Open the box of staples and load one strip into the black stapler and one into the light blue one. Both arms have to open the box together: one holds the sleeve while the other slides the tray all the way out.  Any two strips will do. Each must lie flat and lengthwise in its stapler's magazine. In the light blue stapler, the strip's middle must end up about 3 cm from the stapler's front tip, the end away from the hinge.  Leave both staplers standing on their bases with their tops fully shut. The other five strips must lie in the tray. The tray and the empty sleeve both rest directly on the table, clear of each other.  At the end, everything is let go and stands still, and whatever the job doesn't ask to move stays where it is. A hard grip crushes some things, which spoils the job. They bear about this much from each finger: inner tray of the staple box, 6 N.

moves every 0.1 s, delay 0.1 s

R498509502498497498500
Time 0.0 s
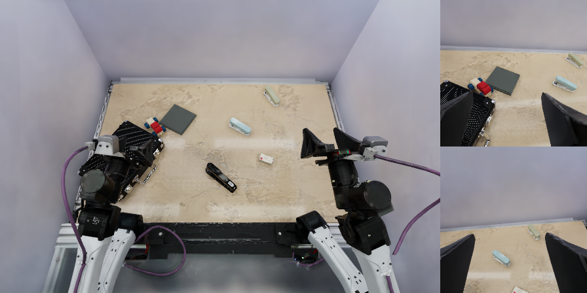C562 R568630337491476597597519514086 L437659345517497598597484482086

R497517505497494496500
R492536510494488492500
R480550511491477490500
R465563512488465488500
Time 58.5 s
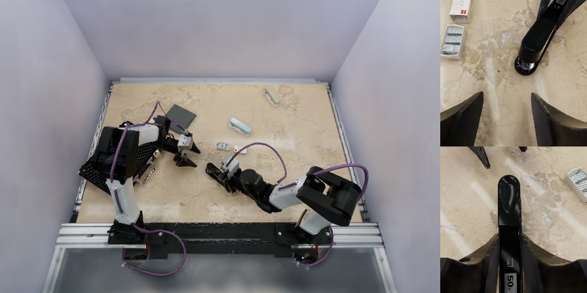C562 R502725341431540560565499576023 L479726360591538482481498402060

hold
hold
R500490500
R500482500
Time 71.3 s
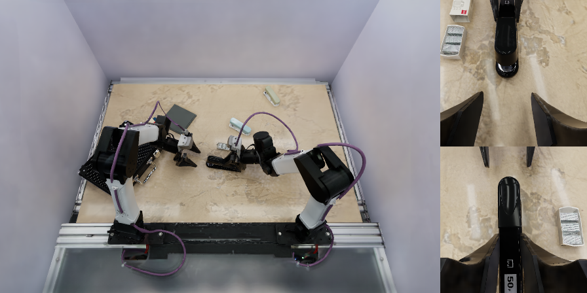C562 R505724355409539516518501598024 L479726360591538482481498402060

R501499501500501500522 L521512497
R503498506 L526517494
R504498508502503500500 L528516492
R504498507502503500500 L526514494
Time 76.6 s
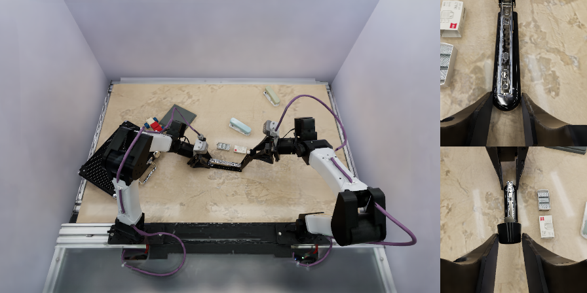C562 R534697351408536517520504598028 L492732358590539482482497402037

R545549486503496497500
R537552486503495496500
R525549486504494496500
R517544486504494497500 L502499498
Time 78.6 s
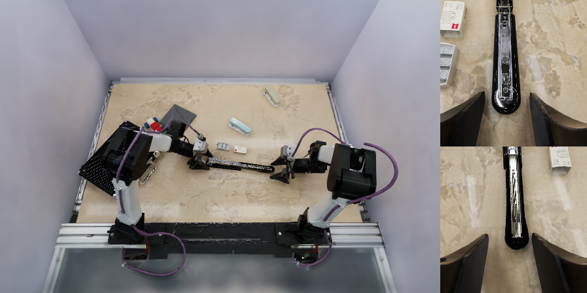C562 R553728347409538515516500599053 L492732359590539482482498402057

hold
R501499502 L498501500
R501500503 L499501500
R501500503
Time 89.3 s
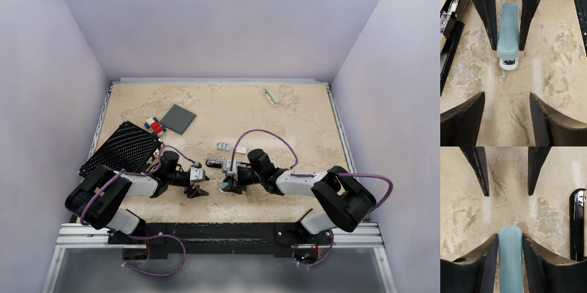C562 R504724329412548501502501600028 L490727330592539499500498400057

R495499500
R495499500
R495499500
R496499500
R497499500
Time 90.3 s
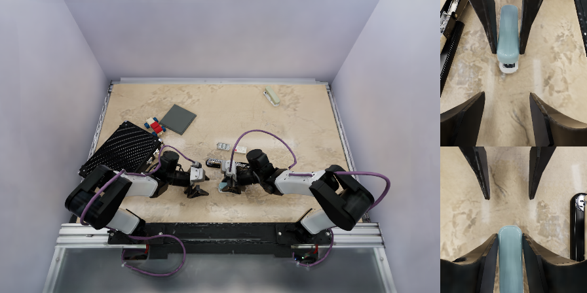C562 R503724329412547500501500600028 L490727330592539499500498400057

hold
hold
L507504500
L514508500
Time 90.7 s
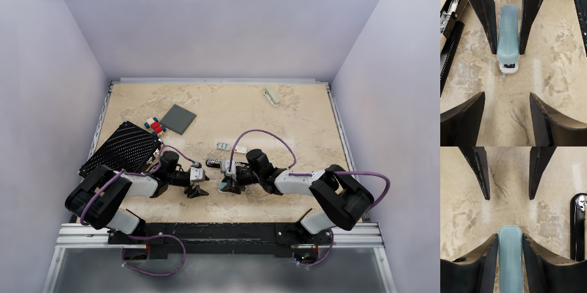C562 R503724329412547500501501600028 L490727330592539499500497400057

L523512500500501500500
L528512504
L528506509504498499500
L527502511505496499500
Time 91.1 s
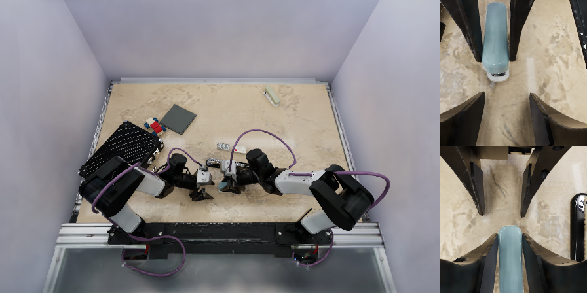C562 R503724329412547500501501600028 L496732327591540493495494400057

L523499511504495499500
L521500510503495499500
L514500510502495499500
L508500509502495499500
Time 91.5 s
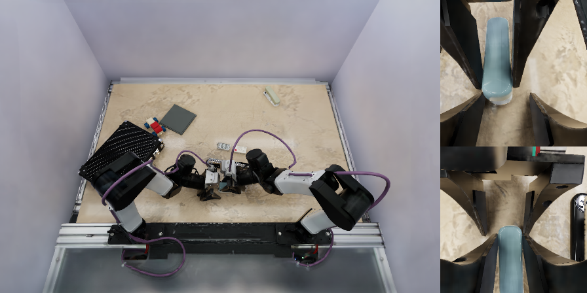C562 R503724329412547500501501600028 L503732328592540493494496400057

L503500507502495500500
L501500506501496500500
L501500505501496500500
L501500504501497500500
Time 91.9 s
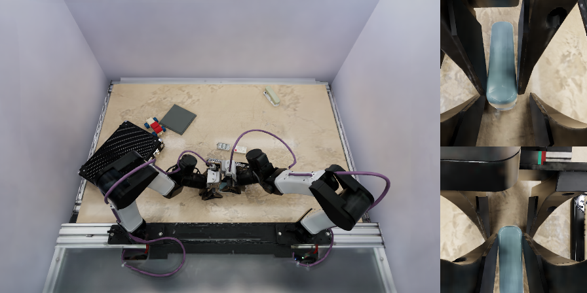C562 R503724329412547500501501600028 L504732329592539495496497400057

L501500504501497500500
hold
hold
hold
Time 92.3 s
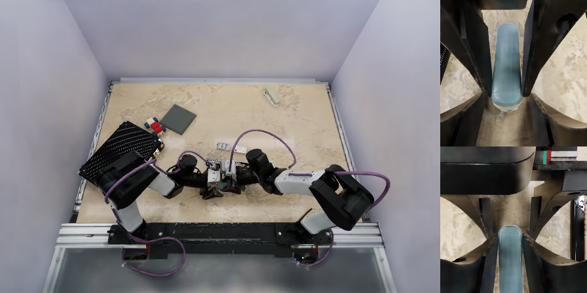C562 R503724329412547500501501600028 L505732330592539498499498400057

L499501499
L499501498
L499501498
L499501498
L499501498
L499501498
R500500500500500501506 L499501498500501500463
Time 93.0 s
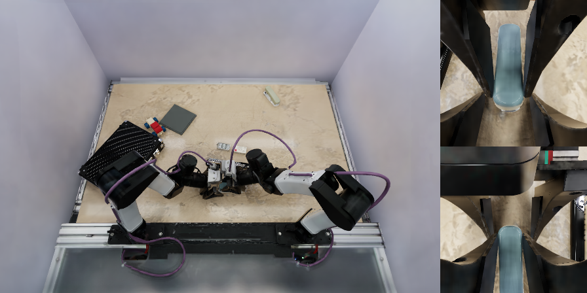C562 R503724329412547500501501600028 L505732330592539498499498400057

L499501498500500500463
L499501498500500500474
L498501500501500500491
L498501500501500500491
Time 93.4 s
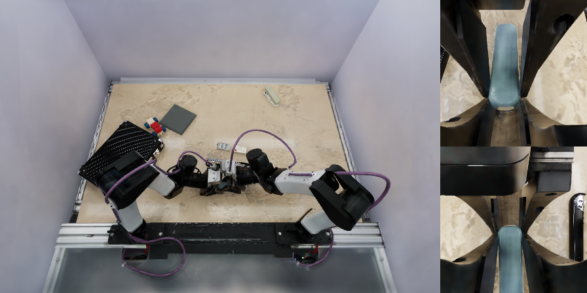C562 R503724329412547501501500600029 L505732330592539498498497400029

L499501500501500500491
hold
hold
hold
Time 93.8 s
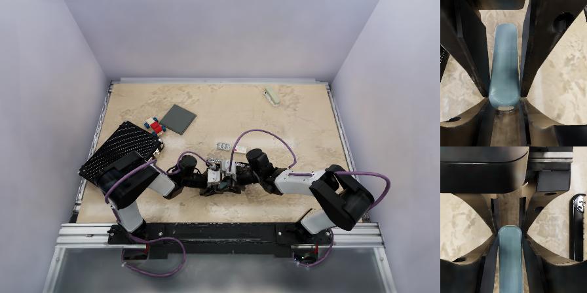C562 R503724329412547500501500600029 L505732330592539498499498400029

hold
R502494499
R505488499
R510479499
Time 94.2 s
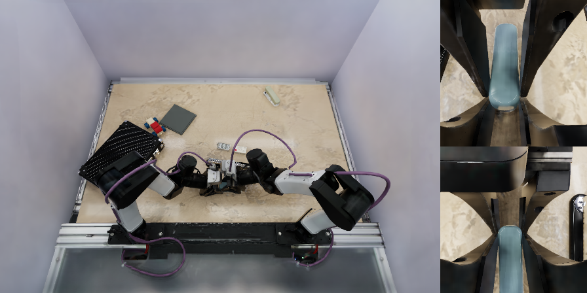C562 R503723329412547501501500600029 L505732330592539498499498400029

R514473498 L499502501
R527466498 L498504500
R539463498498499498500 L497505500498499503490
R551471497497499496500 L497505500498499503490
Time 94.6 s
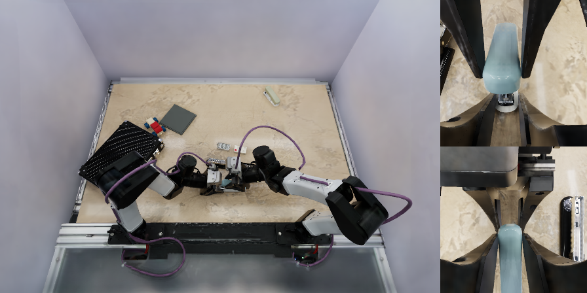C562 R507714330410544502501499600029 L505731330593537498498500400029

R558481497497499495500 L497504499497499502490
R553495496498498495500 L498503498497500502490
R547503495498498495500 L499502498
R538507495499498495500 L500501497
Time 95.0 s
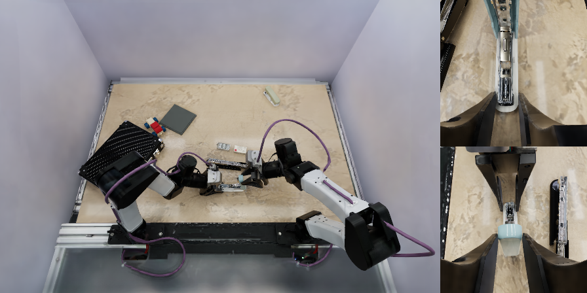C562 R522707330410543501502501600029 L505732330592539499499500400029

R533510495500498495500 L500501497
R522509494500498495500 L500501497
R513506495500497496500 L500501497
R506504495500497496500 L499501498
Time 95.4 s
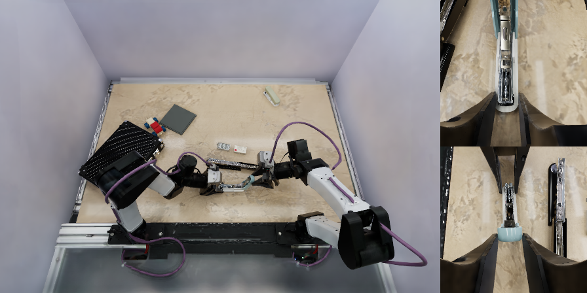C562 R531709330410543502503501600029 L505732330592539499499500400029

R504503496499498496500 L500500498
R503502496499498497525 L500500498498500500521
R503502496498498497525 L500500498498500500521
R503502497498499497520 L500499499499500500518
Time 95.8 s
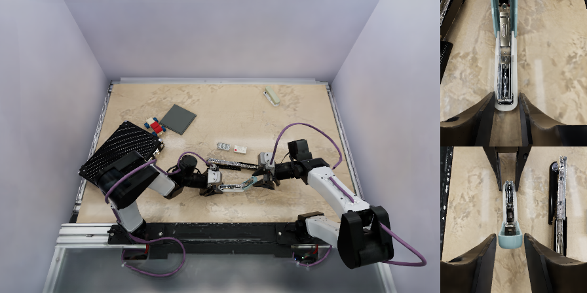C562 R532709329410544501501499600043 L505732330592540497498499400039

R502502498498500497500 L500499503
R502502498 L500499503
R501501499 L500499503
L500499503
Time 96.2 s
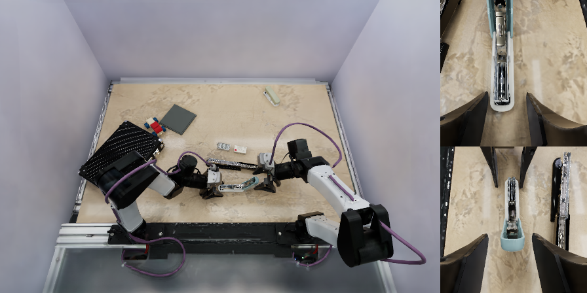C562 R532710329412547500500501600053 L505732329592539496497498400049

L500499503
L500499503
L500499503
L500499502
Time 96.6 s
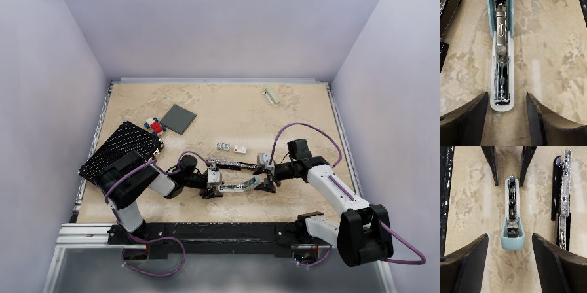C562 R532710329412547500500501600053 L505732329592540496497497400049

L500499502
hold
hold
R500489501 L493494501
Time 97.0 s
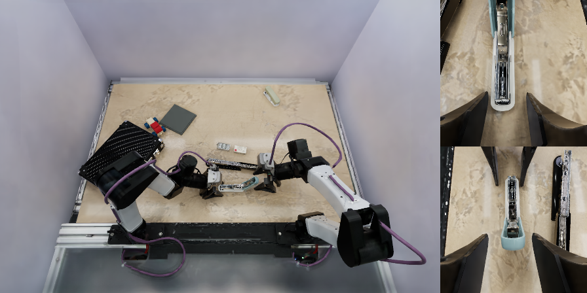C562 R532710329412547500501501600053 L504732329592540497498497400049

R500480501 L485489501
R499463501499501501500 L471481502501499499500
R499452500497503500500 L461473504502500497500
R490465512490518497500 L458465519504494496500
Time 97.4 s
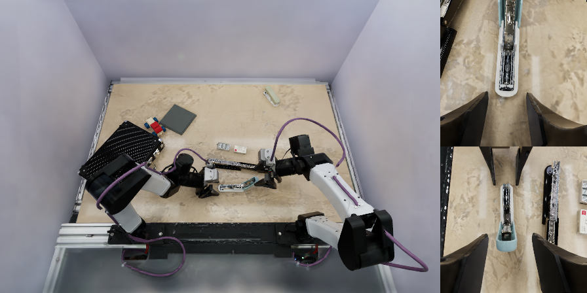C562 R532702331411546503501497600053 L498731331590543502504495400049

R482484525484532494500 L459462531504490496500
R475503537479545491500 L458465539502485497500
R474509553478554490500 L458465546502483497500
R476509565480561490500 L460459553503481496500
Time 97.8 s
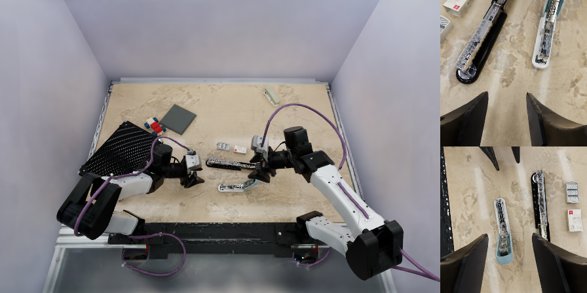C562 R525694336417553516522506597053 L482722343588544521525495403049

R477504573483565490500 L461455557505480496500
R477498575487566491460 L465456552505482496500
R479497573488566491460 L469460549505483497500
R481499569488565490472 L477467538505487497500
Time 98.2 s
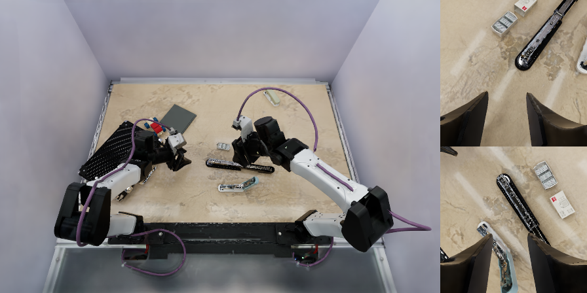C562 R517696350437568538564517575042 L470714357581543540546495411049

R485504563487564488500 L484472530506491498500
R489508557485563486500 L493479519506496498500
R492512550484562485500 L499482514506499498500
R501537535486552486500 L502483511507501497500
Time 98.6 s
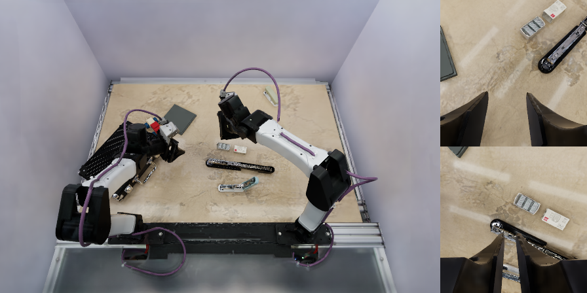C562 R503693374474579556596517520013 L462709366574545550559494419049

R510561519488541486500 L503482511508502497500
R521577499491526487500 L504481511508502497500
R518574496495515490500 L504481511508503497500
R513557498500508493500 L504482510508503497500
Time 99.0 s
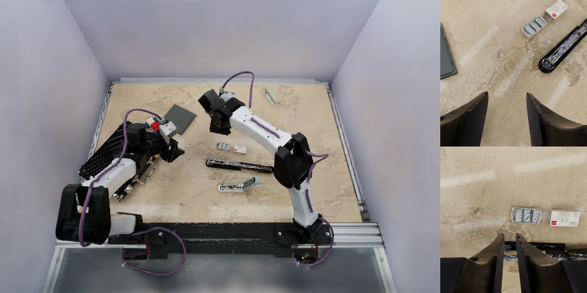C562 R502708381502587549598508482013 L462709366573545551559494420049

R506543504503505496500 L504485508507503498500
R502526508505503497500 L504491504505503498500
R502518507505502497500 L504495502503502499500
R504514505504502496500 L503498501
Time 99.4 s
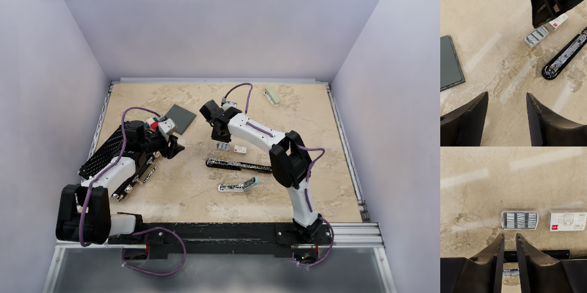C562 R503718380504588548597507478013 L463705368575541553559497419049

R506513503503502495500 L501500500
R507514501502502495500
R508514500501501494500 L500502499
R507513499501501495500 L500502499
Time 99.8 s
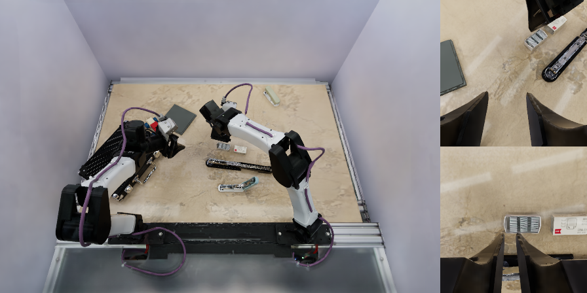C562 R503719382505587550597507478013 L463704369575539553558498418049

R504509500500501496500 L500502499
R502504500 L500502499
L500502499
R500497501 L499502500
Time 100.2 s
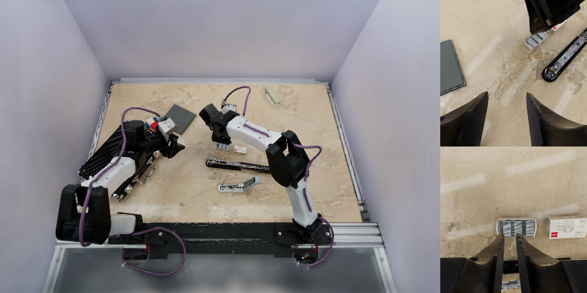C562 R504723381509586549597503477013 L463704369575539553558498418049

R499496500 L499502500
R499496500 L499502500
R499496500
R499496500
R499496500
R499497500
R499497500
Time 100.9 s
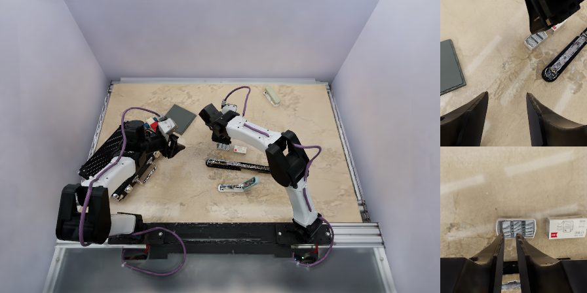C562 R504722381509586550597503477013 L463704369575539553558498418049

hold
hold
hold
hold
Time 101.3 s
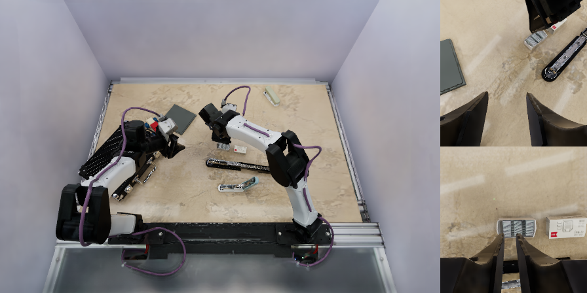C562 R504722381509586550597503477013 L463705369575540552558498419049

R501504500
R502508500499499500500
R503512499498498499500
R504516499498498498500
R505520499497498498500
R506523498496498497500
R506523498496498497500
R506521498496498497500
R506517498497498498500
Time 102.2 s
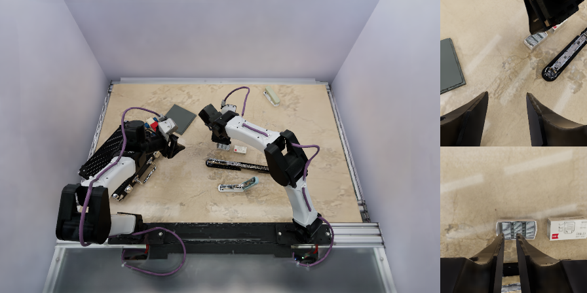C562 R504724381510587549597502476013 L463705369575540553558498419049

R506514498498498498500
R506513498498498498500
R506513498498498498500
R505511499498498499500
